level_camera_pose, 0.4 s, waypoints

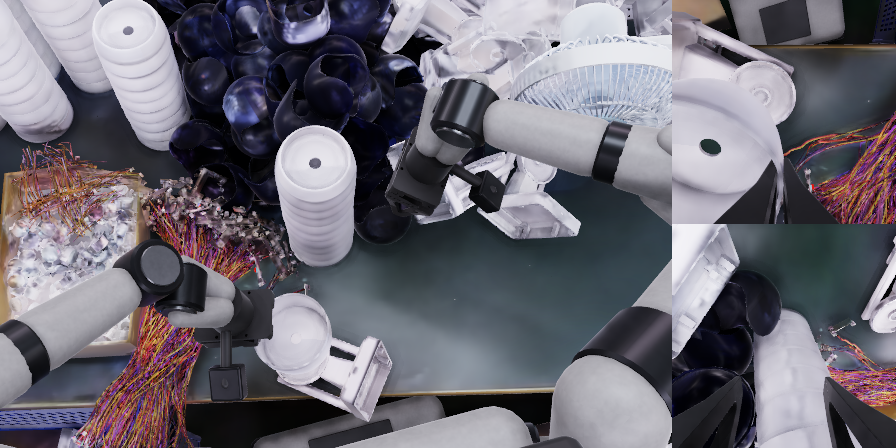R 98 919 395, -22 98 -5, -34 -13 -93, 51. L -113 980 209, 21 97 -8, -98 21 -1, 4. Camera 1147, 0 93 36, 100 0 0
R525730349478598495466487407051 L472745302521597492402521499004

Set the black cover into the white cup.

R521744350495600499479498402052 L471745302521598492402521499000
